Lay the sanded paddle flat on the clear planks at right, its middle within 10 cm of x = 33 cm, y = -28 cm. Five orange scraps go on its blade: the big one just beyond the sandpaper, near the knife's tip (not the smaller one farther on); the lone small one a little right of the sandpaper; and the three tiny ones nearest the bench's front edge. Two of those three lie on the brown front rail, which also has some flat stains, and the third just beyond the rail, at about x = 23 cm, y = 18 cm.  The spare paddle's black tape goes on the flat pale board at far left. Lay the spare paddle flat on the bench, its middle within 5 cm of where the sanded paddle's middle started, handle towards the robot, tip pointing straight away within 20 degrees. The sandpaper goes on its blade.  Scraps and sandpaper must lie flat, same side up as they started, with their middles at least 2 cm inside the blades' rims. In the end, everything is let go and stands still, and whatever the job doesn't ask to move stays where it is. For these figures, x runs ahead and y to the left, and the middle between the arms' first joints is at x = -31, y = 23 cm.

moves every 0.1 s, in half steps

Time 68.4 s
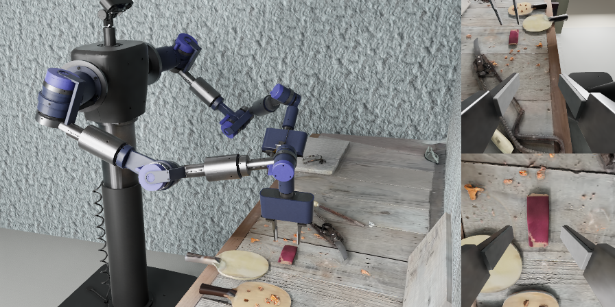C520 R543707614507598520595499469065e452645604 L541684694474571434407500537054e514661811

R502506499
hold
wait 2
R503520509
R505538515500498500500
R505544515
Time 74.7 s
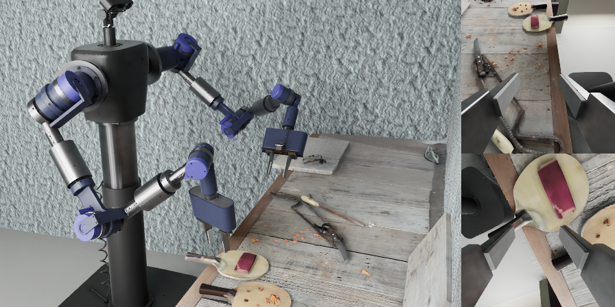C520 R487700594513598513565501424061e411677591 L541684694474571434407500537054e514661811

R381484466495572504500
R381484466498572505500
R401486472499562503500
R417488477497552503500
R444492486499532503500
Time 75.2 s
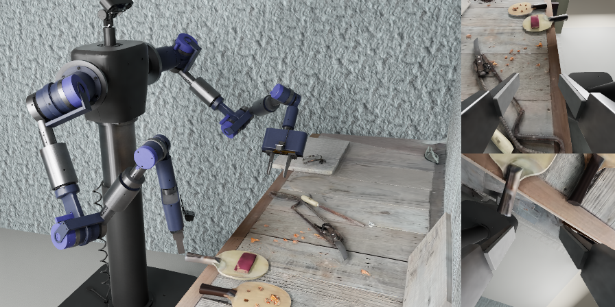C520 R461695587515599502514500401061e396684594 L541684694474571434407500537054e514661811

R469496492500518500500e476502487
R488500496500508500500e484498486
R495500498
hold
hold
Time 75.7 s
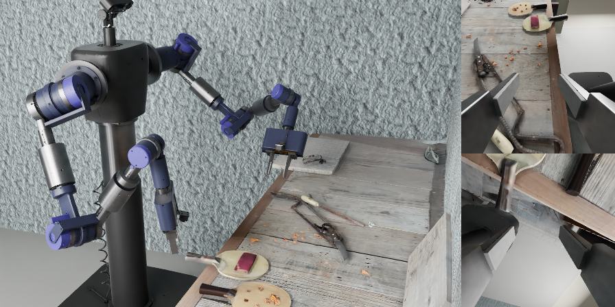C520 R458695586515599501508500400061e394685593 L541684694474571434407500537054e514661811

hold
hold
hold
hold
hold
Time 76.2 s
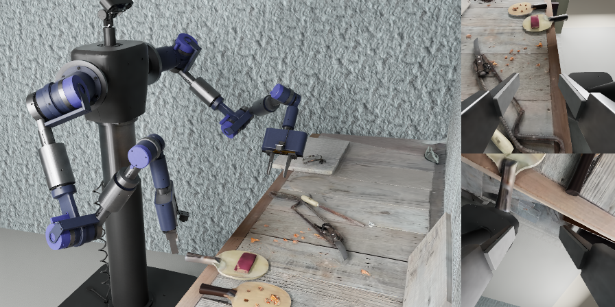C520 R458695586515599501508500400061e394685593 L541684694474571434407500537054e514661811

hold
hold
hold
hold
hold
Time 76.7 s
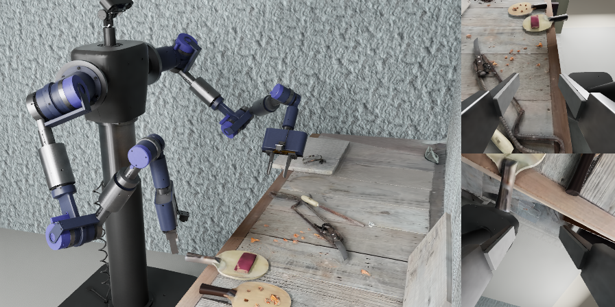C520 R458695586515599501508500400061e394685593 L541684694474571434407500537054e514661811

done
